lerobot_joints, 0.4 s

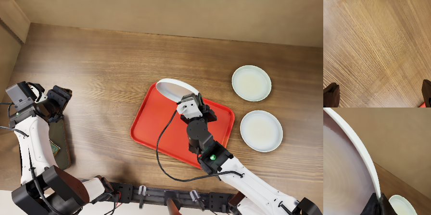R joints 47 78 39 21 46 -25, 346 -60 246, 98 -1 -20, 11 -80 59, 3. L joints 40 86 62 -38 21 -27, 316 434 166, 58 0 -82, 72 -47 51, 77. Camera 74 51 924, 31 2 -95, 9 -100 1
{"right_j1.pos": 46.5, "right_j2.pos": 77.6, "right_j3.pos": 39.4, "right_j4.pos": 20.9, "right_j5.pos": 46.2, "right_j6.pos": -24.9, "right_grip.pos": 3, "left_j1.pos": 39.6, "left_j2.pos": 86.5, "left_j3.pos": 62.5, "left_j4.pos": -38.3, "left_j5.pos": 20.7, "left_j6.pos": -27.3, "left_grip.pos": 82}

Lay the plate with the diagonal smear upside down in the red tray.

{"right_j1.pos": 47.3, "right_j2.pos": 85.9, "right_j3.pos": 35.3, "right_j4.pos": 46.1, "right_j5.pos": 52.2, "right_j6.pos": -42.2, "right_grip.pos": 0, "left_j1.pos": 31.6, "left_j2.pos": 89.3, "left_j3.pos": 70.3, "left_j4.pos": -43.1, "left_j5.pos": 28.5, "left_j6.pos": -39.3, "left_grip.pos": 81}
